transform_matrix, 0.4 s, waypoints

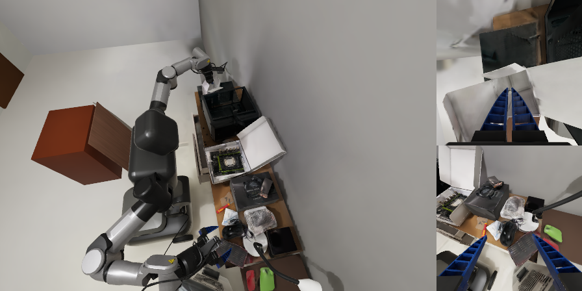R 245 -422 200, 75 30 -59, 37 -93 0, 102. L 395 666 173, 27 20 -94, 0 -98 -21, 7. Camera 219 -460 1120, 10 50 -86, 98 -20 0
right matrix: 0.551 0.370 0.748 0.245 0.223 -0.929 0.296 -0.422 0.804 0.003 -0.594 0.200; gripper: 0.102
left matrix: 0.964 0.002 0.268 0.395 -0.054 -0.978 0.201 0.666 0.262 -0.208 -0.942 0.173; gripper: 0.007

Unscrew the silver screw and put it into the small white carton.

right gripper: 0.060
left matrix: 0.965 0.012 0.263 0.394 -0.043 -0.979 0.201 0.666 0.260 -0.205 -0.944 0.173; gripper: 0.020
